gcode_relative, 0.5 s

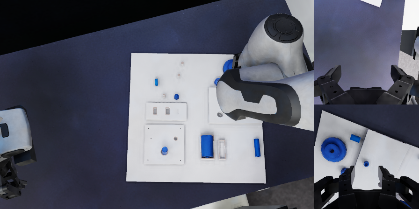R 401 -288 90, 0 1 -100, -100 -4 0, 42. L 325 256 304, -3 -1 -100, -100 -1 3, 85. Camera 166 19 990, 27 -8 -96, -28 -96 0

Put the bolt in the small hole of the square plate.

T1 G91 G1 X1.0 Y1.3 Z-27.4 A0.0 B0.0 C0.0 S41.7
